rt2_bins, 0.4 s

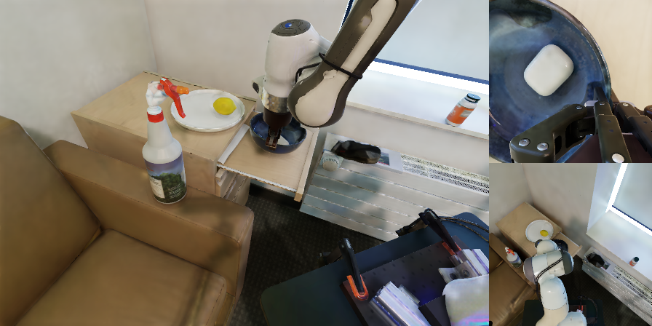R 537 123 27, 15 -12 -98, -79 58 -19, 6. Camera 62 417 484, 66 -28 -70, -33 -94 7

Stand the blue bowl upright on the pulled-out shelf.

0 128 128 126 128 128 128 255
